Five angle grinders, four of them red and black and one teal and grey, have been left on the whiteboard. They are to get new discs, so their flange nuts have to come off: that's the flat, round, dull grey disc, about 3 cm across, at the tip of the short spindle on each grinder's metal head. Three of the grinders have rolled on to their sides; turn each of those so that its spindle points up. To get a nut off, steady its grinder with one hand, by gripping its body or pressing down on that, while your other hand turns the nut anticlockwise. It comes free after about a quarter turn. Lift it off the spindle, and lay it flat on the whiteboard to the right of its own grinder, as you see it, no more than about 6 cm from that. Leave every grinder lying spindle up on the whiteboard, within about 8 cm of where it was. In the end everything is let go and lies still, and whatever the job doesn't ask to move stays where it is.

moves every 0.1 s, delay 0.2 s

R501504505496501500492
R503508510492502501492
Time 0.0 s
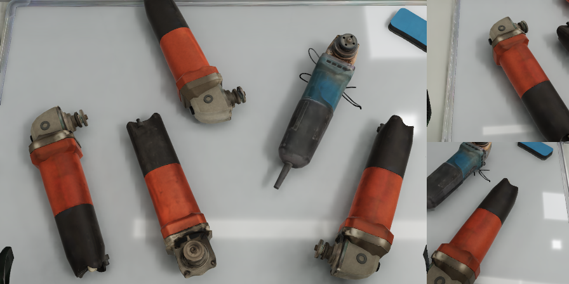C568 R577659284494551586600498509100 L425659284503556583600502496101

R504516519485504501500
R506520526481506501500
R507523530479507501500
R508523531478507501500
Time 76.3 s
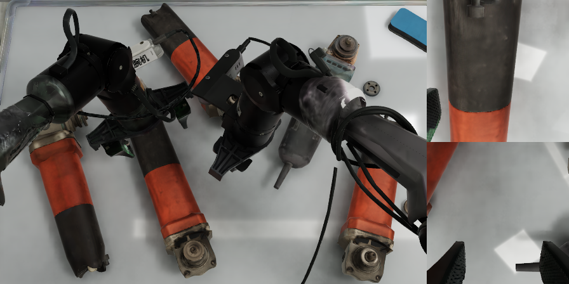C568 R508689325485599498559510580050 L476696333520598496588484544087

R489494474502511498500 L499508485494504502500
R489495474501511498500 L499507485494504501500
R488494471502512498500 L499508485494505501500
R486494465502515498500 L499509483493505501500
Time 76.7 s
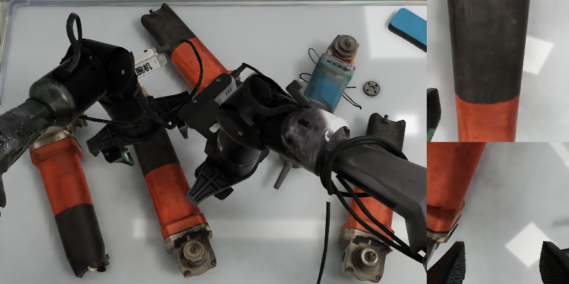C568 R503688314489599499568508572050 L477698330519598492590486541087

R490495473502511498500 L499507486494504502500
R491497474501511498500 L499506488495503502500
R492498474501511497500 L499506490496503501500
R493498473501512497500 L498506491496503501500
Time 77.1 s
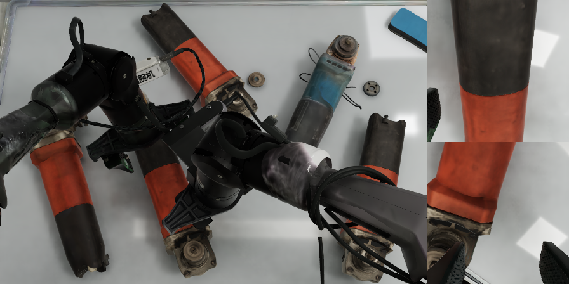C568 R498687304491600501577507563050 L477699327518598489591487539087

R494499475501510497500 L498506492496502501500
R497499482501508497500 L499505493496502501500
R499501487502506498500 L499504494496501501500
R500502490502505498500 L499504494497501501500
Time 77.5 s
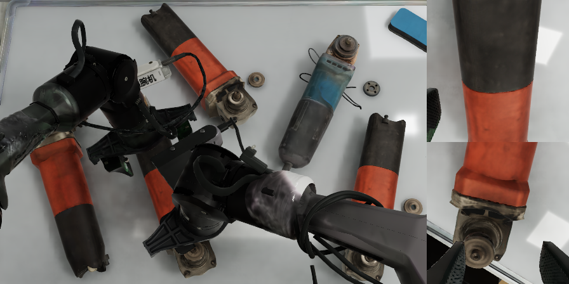C568 R494687295492600502584505555050 L477699326518598487592488538087

R500503492502505498500 L499504494497501501500
R501503493502504498500 L499504495497501501500
R501503494502504497500 L499503496497501501500
R501504494501503497500 L499502497
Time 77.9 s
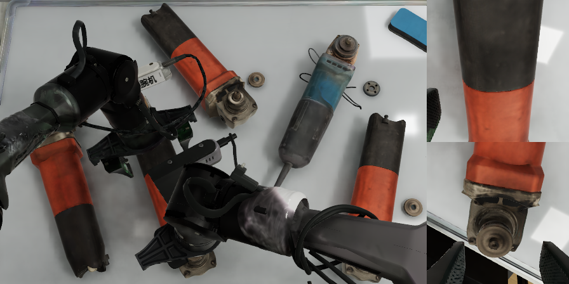C568 R493687291493600503586504550050 L477700325518597486592489537087

R501504494501503497500
R501503496501503498500
R501502498502502498500
R502501500
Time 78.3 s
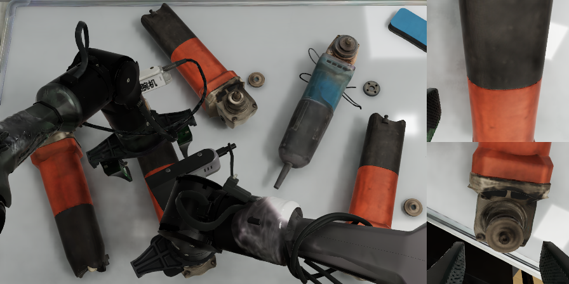C568 R492688288494600503588504547050 L476701324517597484592491537087

R503501502
R503501502
R503501503
R503501503
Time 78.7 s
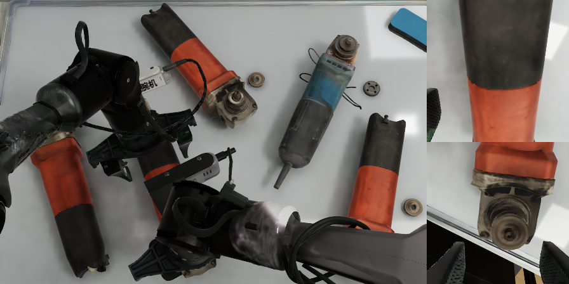C568 R492688287495600503588503546050 L476701324517597484592491537087

R503501502
R502501501
hold
hold
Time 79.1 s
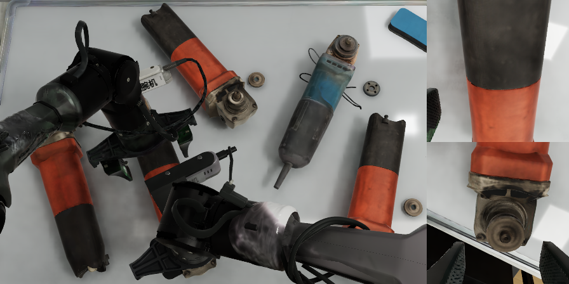C568 R492688288496600505589502546050 L476700324517597484592490537087

hold
R501510500 L502512498
R501519501 L504524496
R500522502 L506531495
R497519503 L506532495
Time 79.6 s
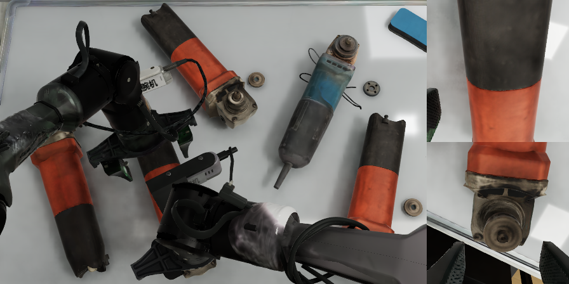C568 R493689288497600504589500546050 L477702324516597483592491537087

R496511503 L504521497
R496505503 L503514498
R497501503 L502510499
R498500503 L502507499501500500490
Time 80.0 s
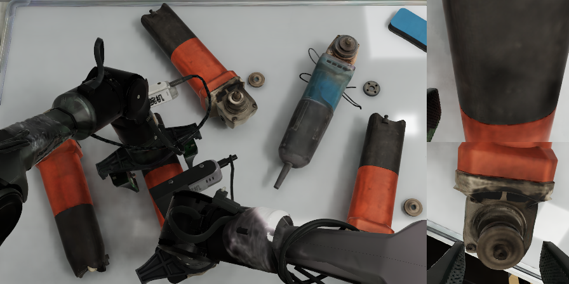C568 R493695288498600504588499547050 L478710322516597482593491537087

R498500503 L501505499501500500490
R498500503 L500503499501500500494
R498500503 L500503499
R499500502 L500503499
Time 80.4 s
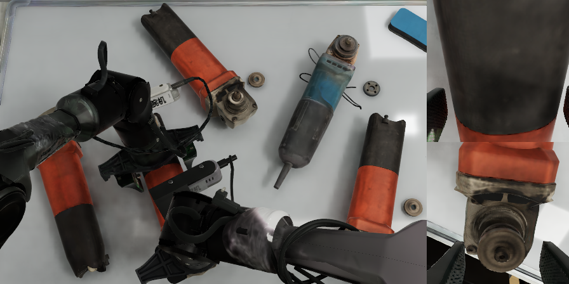C568 R493695288498600504588500547050 L479711322516597483593491537078

L500502499
R500499500500500500494 L500502499500500500494
R500499500500500500494 L499501499500500500494
hold
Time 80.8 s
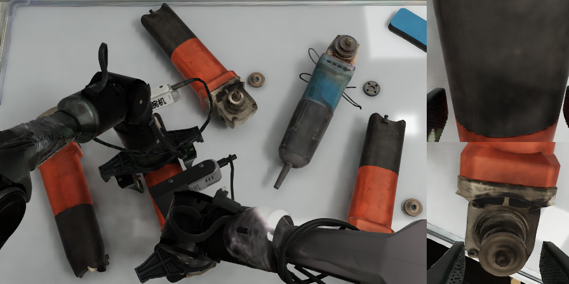C568 R493695288497600505588501547049 L479712322516597483593491537076

hold
hold
hold
R500499500500500500460 L500499501500500500460
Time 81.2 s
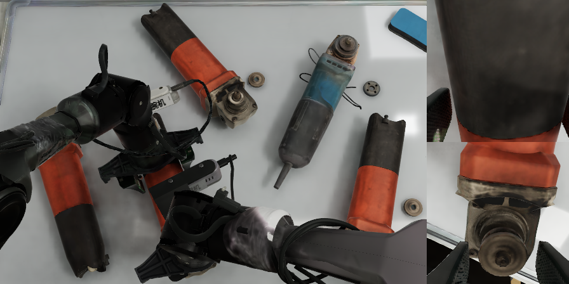C568 R493695288497600505588501547045 L478712322516597483593491537072

R500499500500500500460 L500499501500500500460
R500499500500500500470 L500500501500500500460
R500499501500500500471 L500500501500500500460
R500500501500500500471 L500500501500500500460
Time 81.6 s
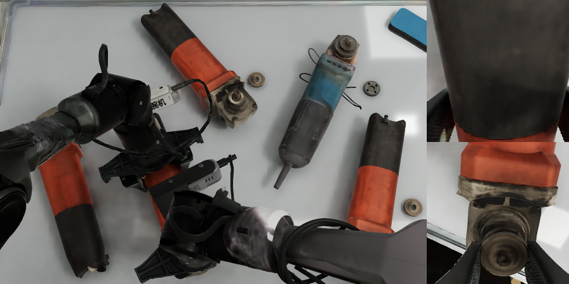C568 R493695288497600505588501547029 L479712322517597483593491537065

R499500501500500500471
R499499501501479500490
R499499500501458500490
R499500500502440500490
R500500500502434500490
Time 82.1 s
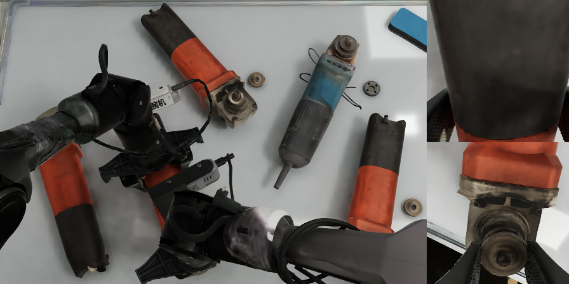C568 R493695288497600504584500555029 L479712322517597483593491537065

R499500500502432501490
R499500499501432501490
R499500499501433501490
R499500498501433501490
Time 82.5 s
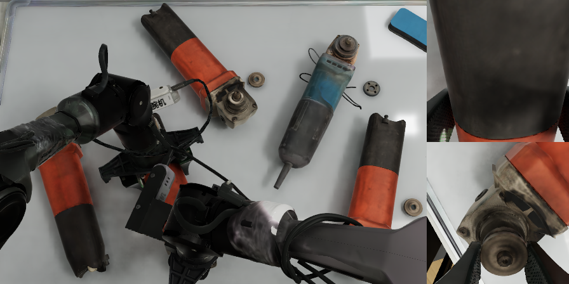C568 R492695289495600502528500596029 L479712322517597483593491537065

R499499498501447501490
R499498498500461500490
R498496497500471500490
R498496497500474500490
